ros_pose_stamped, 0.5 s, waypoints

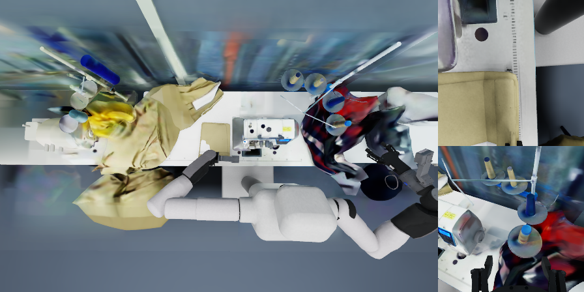R 257 -432 440, 75 32 -58, 37 -93 -3, 70. L 209 308 63, 0 0 -100, -100 4 0, 10. Camera 201 272 1265, 8 0 -100, 0 -100 0
right_pose: {position: {x: 0.2571, y: -0.4324, z: 0.4402}, orientation: {x: -0.874, y: -0.163, z: -0.448, w: 0.098}}
right_gripper: {position: 0.0704}
left_pose: {position: {x: 0.2087, y: 0.3078, z: 0.0631}, orientation: {x: 0.694, y: -0.720, z: 0.000, w: 0.003}}
left_gripper: {position: 0.0096}

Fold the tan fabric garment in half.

left_pose: {position: {x: 0.2296, y: 0.3078, z: 0.0925}, orientation: {x: 0.695, y: -0.719, z: 0.001, w: 0.001}}
left_gripper: {position: 0.0000}
